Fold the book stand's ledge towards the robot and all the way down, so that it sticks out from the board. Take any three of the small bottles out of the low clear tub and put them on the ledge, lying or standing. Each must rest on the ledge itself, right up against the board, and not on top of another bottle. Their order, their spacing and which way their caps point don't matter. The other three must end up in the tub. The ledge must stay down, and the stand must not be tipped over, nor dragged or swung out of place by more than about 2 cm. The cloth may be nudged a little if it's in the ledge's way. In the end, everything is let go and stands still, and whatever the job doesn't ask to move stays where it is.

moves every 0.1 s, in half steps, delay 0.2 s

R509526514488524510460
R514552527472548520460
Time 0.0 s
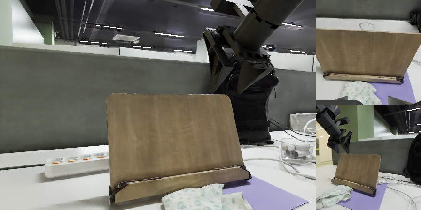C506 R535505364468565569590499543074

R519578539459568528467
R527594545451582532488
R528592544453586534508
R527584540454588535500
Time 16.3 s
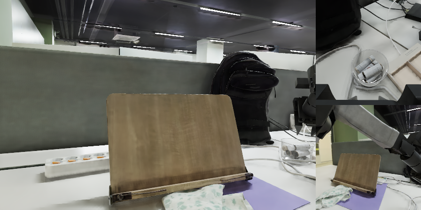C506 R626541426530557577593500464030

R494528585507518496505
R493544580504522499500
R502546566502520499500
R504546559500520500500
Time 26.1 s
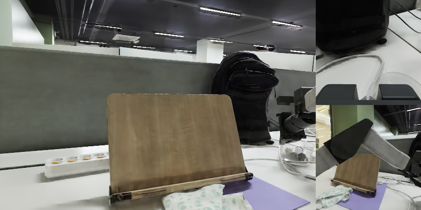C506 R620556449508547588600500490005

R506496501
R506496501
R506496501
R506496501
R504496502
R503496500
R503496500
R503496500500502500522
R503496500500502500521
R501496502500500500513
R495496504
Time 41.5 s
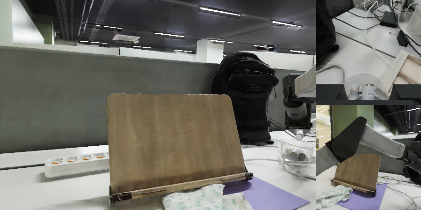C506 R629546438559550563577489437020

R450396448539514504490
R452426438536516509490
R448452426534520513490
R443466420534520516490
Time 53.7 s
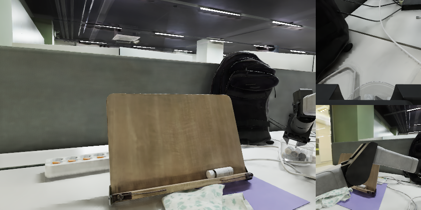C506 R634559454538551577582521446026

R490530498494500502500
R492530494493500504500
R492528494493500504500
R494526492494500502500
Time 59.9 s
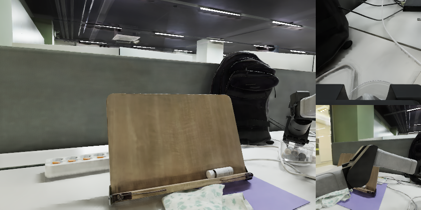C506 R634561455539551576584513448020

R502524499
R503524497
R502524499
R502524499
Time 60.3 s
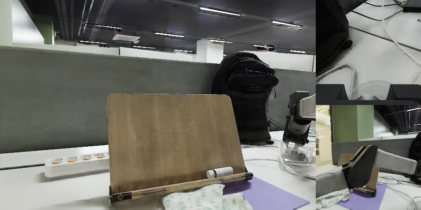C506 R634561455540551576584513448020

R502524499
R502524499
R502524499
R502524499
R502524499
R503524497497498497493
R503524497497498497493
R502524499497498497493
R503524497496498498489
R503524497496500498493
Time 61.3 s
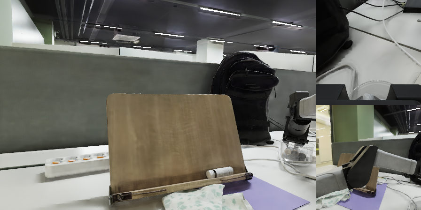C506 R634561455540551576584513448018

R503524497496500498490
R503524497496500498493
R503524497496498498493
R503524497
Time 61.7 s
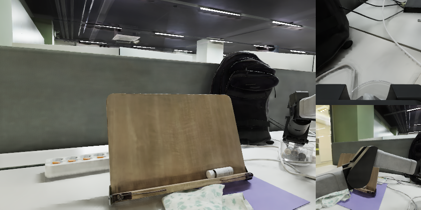C506 R634561455540551576584513448017

R502524496
R503524497
R503524497
R503524497
R503524497
R503524497
R502524496
R503522497
R503524497
R503524497
R503524497
R503524497
R503518497499500498490
R504512499
R504506499502500499490
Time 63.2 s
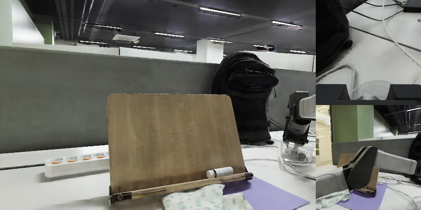C506 R634561455540551576584513448017

R506500501
R507496499
R508490501503500497490
R508488504
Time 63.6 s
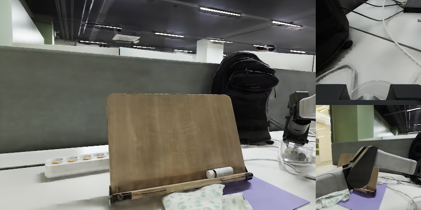C506 R634561455540551576584513448017

R507484505506500498490
R507484505506500498490
R507484505506500498490
R507484505506500498490
R507486505
R507484505
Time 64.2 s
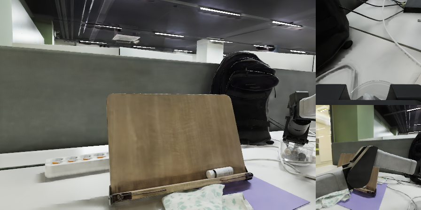C506 R634561455540551576584513448017

R507484505
R507484505
R507484505
R507484505
R507484505
R507484505
R507484505
R507484505
R508480509507500496490
R510474512510500497490
R510474512510500497490
R510474512510500497490
R507474512510498497490
R507474512510498497490
R507474512510498497490
R506474513510498497490
R506474513510498497490
R506474513510498497490
R506474513510498497490
R506474513510498497490
R506474513510498497490
R506474513510498497490
R507474512510498497490
R508470516512498496490
R508464519515498493490
R508464519515498493490
R510464518515500496490
R511464517513500494490
R511464517513500494490
R511464517513498494490
R511464517513500494490
R508464516513500494490
R507466518513498494490
R507466518513498494490
R505466516512498496490
R505468516512498496490
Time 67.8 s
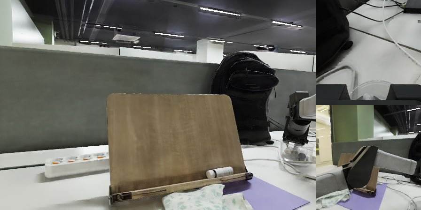C506 R634561455540550577584513448017

R504468515512500496490
R503468513510500497490
R504470512509500498490
R504470507509500498490
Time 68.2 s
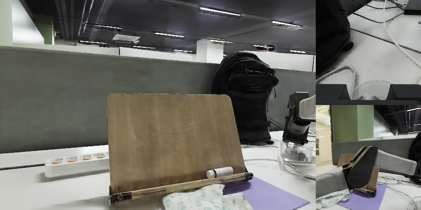C506 R634561456540549578585513449017

R502470509507500499490
R504472507507500499490
R502472506
R502472506
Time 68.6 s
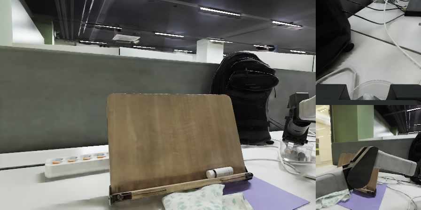C506 R634561456540548578585513449017

R502474506
R504474505
R504478505
R504484502
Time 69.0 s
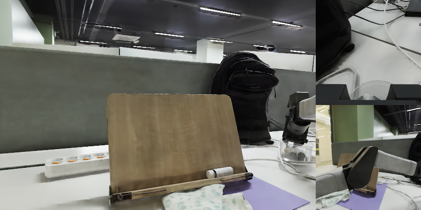C506 R634560457539547579585514450017

R504484502
R503488500
R503488500
R503488500
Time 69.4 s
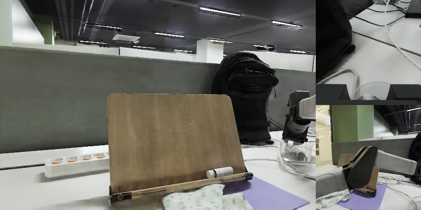C506 R634560457539547579585514450017

R503490500
R503490500
R503490500
R503490500
R503488500
R503484500
R501484502
R501486502
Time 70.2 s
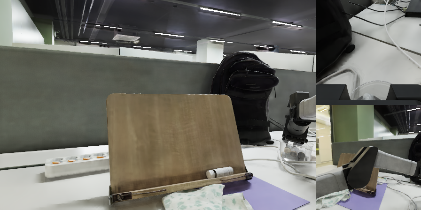C506 R634560457539547579585514449017

R501492502
hold
hold
hold
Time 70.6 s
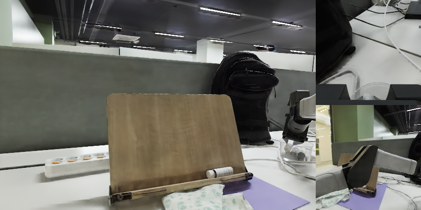C506 R634558457539546580585514450017

R503492500
R504488499502500499490
R506484495
R508484494502500499490
R509476492503500497490
R511472494
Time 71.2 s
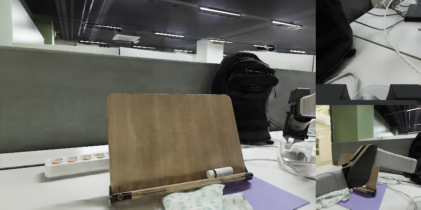C506 R635555457540545580585515449017

R509464495506500495490
R506458498507498496490
R503438500509498495490
R502418506513498494490
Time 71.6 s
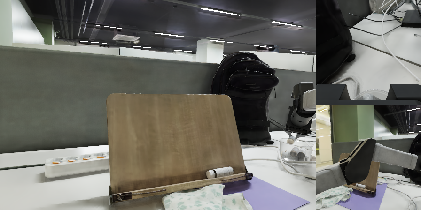C506 R637549456541542581585515449017

R501438504511498494490
R500460503507498496490
R500482503
hold
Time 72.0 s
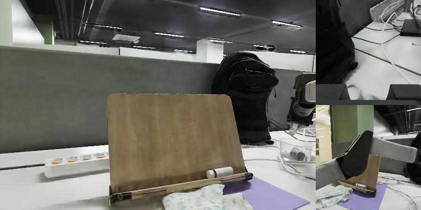C506 R637539457542537583585516450017

R497514500
R497516500
R497514500
R497514500
R499514498
R500512500
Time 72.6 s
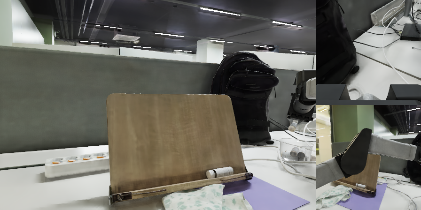C506 R637537457542536584585517450017

R500508500
hold
hold
R490498490
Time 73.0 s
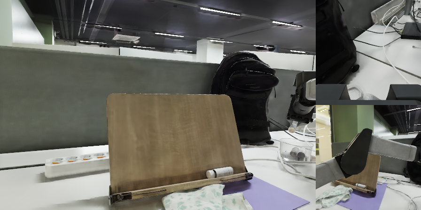C506 R637538457541536584585516451017

R478494479
R464486465
R454458463
R447434461511496494490
R437422458512490493490
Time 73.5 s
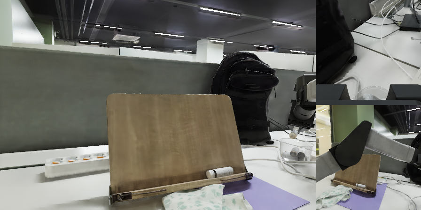C506 R633544448540543581585515450017

R429430447510476490490
R427448436504466489490
R419468414494448487490
R408480400489436486490
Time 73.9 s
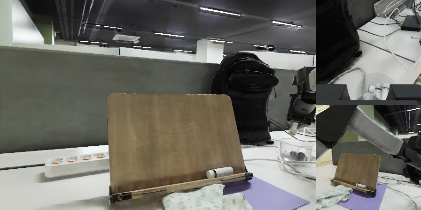C506 R624537439534542584589513457017

R396486381485424484490
R394488370483418483490
R387492365483412483490
R378502362480406482490
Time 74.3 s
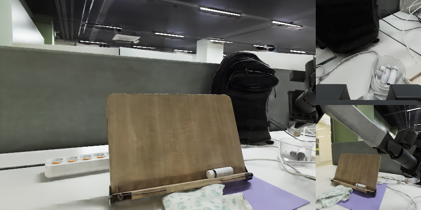C506 R610534420509547588599505487017

R364516368483402483490
R358528373485398484490
R351536384490398485490
R349536394494398487490
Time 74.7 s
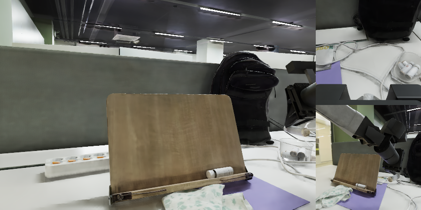C506 R594531401476552582595495531017

R340534406503396487490
R342528414507396489490
R347526423514398491490
R351524428515400493490
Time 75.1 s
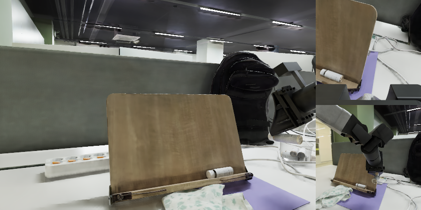C506 R570535388440554559563486576017

R353524431516402495490
R356526431516402495490
R361526438516404495490
R364524441519404495490
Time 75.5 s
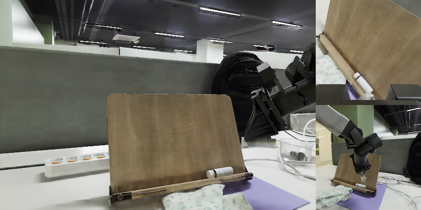C506 R548537379420553530519475595017

R365526442519406495490
R365530442517408496490
R385550460513426497490
R404566475506446498490
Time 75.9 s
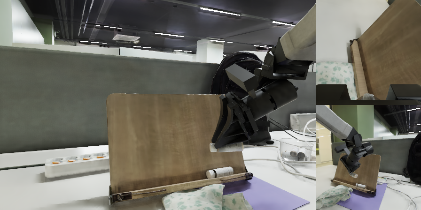C506 R528539374416554500477464591017

R434576495502470499490
R451578509499484498490
R466566522500494500490
R475554526
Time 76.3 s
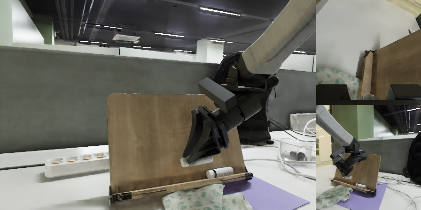C506 R515550371418555482457462582017

R481542521
R483536517
R485528510
R488522504
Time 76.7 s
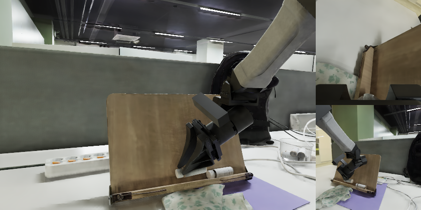C506 R513555374418555483456460581017

R490516500
R492514499493500498490
R490514498493500498490
R492514496493500498490
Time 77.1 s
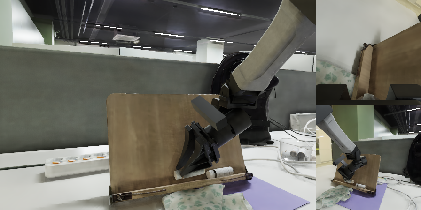C506 R513556375418555483457459580017

R493514495493500498490
R497510497
R499506498
hold
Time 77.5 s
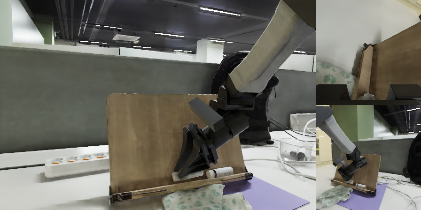C506 R512558374418555482456461581017

hold
hold
R502500499500498500514
R502500499500498500513
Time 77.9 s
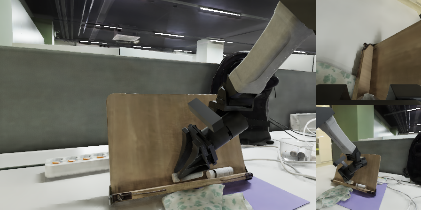C506 R512558374418555482457462582016

R502500499500498500512
hold
R502504496
R502504499
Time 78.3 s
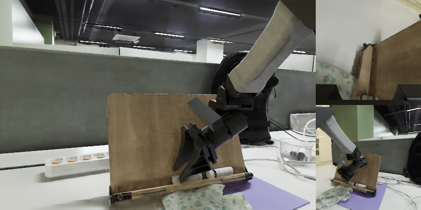C506 R512558374418555482456462581029

R502502499
hold
hold
R506466488
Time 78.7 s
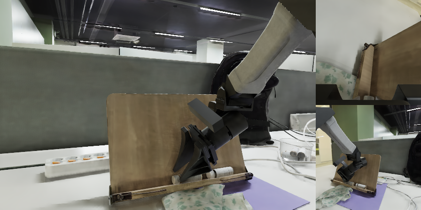C506 R512558374419555481456462581029

R509432477
R528404472498512501511
R544378475500522503511
R566400490495538504506
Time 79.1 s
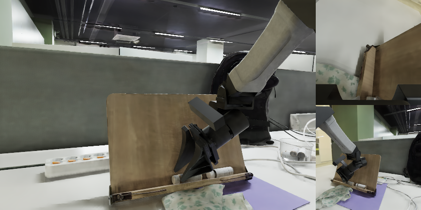C506 R513554372419555480455464582033

R584438501485552504500
R605474515475570507500
R618488528474584509500
R625478540476594512500
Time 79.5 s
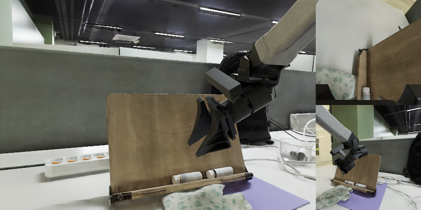C506 R525541372416553498475465590039

R628466553482598512500
R629464560485598510500
R632468560482600510500
R635474555481602508500
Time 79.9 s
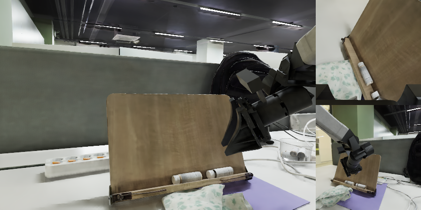C506 R545539377420551530521477595039

R637476551479604509500
R643478551479604509500
R647478553480606511500
R651480562483608511500
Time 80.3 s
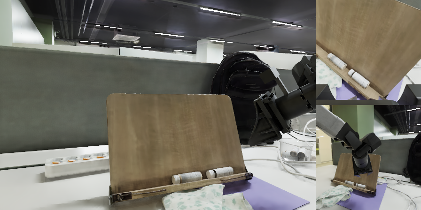C506 R568537385443555561569490572039

R657478576488608510500
R664488596494610508500
R670498604496610508500
R669508615501608507500
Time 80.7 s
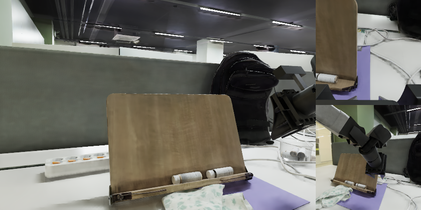C506 R587536394472559576593497537039

R670510622505604506500
R653506615510590502500
R639502601511578501500
R613496575510560500500
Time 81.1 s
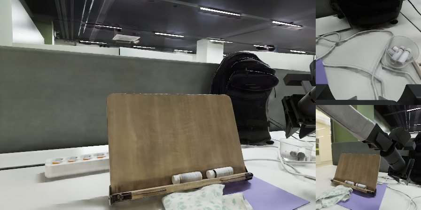C506 R610541414508561579600499491039

R595494559508546501500
R562496529504530502500
R536500507501520502500
R518506490498512504500
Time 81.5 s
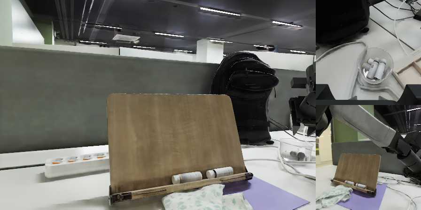C506 R624541427526557578595499470039

R510506490498510504500
R509506492498508504500
R509504492500508503500
R509504492498506501500
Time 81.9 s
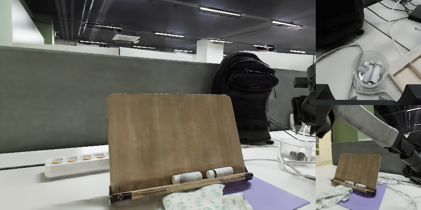C506 R625541426527558577594500467039

R509502495
R505502496
hold
hold
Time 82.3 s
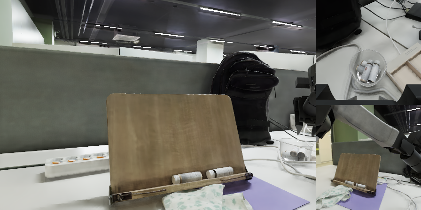C506 R626541425529558576593500464039

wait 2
R508506529504504499493
R520512556507510496493
R522512562510510497487
R523514566512512496494
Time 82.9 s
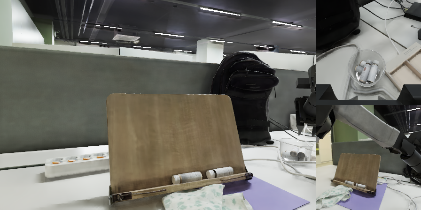C506 R629543430532557576592500462029

R524508573513514494494
R520494572515512493507
R517494571515512493500
R514498571515512493500
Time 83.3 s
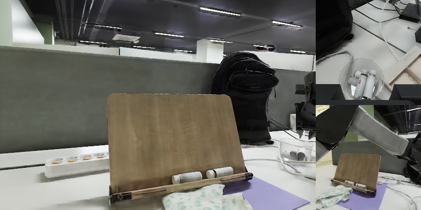C506 R634547438538554576590500456024

R517500571513512494500
R514510561509512495500
R507520543504510499500
R504522533502508499500
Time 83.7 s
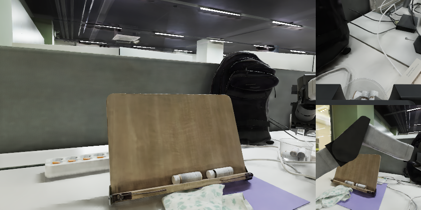C506 R638546449544546577587500450024

R498532520497506500500
R494536512
R489532506
R487530503494500502500
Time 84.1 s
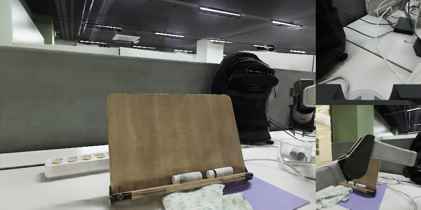C506 R640550454548544576585500447024

R487524506
R487518506
R487512506
R487516506498498501500
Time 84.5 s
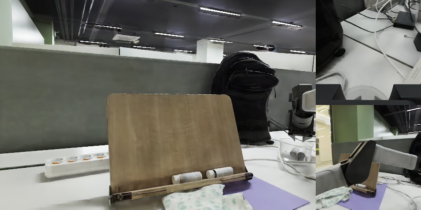C506 R640554453548547574584499446024

R485522504
R485526504496498501500
R485528504
R485526504
